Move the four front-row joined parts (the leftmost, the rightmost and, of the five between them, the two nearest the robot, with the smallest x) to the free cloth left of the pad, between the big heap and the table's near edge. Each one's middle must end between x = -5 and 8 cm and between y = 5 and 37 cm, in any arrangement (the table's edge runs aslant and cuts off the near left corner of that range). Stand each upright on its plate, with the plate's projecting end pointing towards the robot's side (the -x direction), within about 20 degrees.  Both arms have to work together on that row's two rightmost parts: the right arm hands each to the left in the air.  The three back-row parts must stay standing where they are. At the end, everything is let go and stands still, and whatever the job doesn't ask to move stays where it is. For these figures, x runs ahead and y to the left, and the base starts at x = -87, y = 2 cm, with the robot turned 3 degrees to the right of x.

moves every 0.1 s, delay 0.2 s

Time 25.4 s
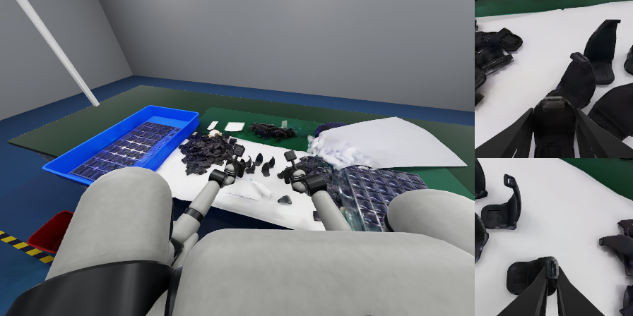C544 R562641368499563578595476520008e577608250 L505646384545550574585500448040e452604270

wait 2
R498488500 L497490504
R495476499 L493480509
R482461500501495500492 L493459509
R469454500501491500492 L493440509
R462468498500489500492 L486451500504498500490
R463482498501488500492 L476474490503495501490
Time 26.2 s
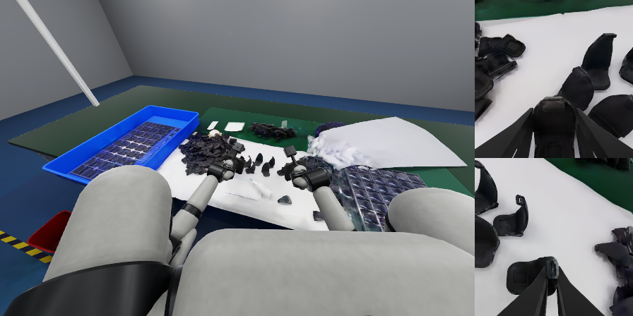C544 R556629368495563577594476525008e579607252 L505634385547552572584498447040e450603270

R464492496500488500492 L469493481500494501490
R479495497500493500492 L482502484498496500490
R479493499500492500492 L481501486500496500490
R471494498500490500492 L475501482501495500490
